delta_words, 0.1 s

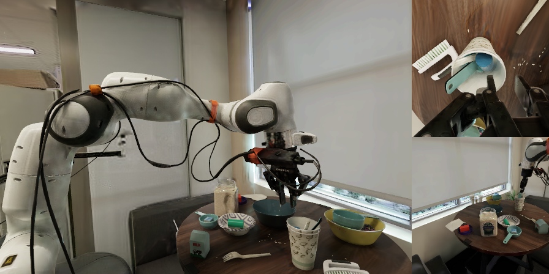R 235 230 582, 13 99 8, -62 2 79, 30. Camera 416, 0 5 100, 100 4 0

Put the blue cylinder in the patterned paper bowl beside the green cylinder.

R right 16 down 1 near 4 tipnear 1 ccw 4 tipleft 1 open 1
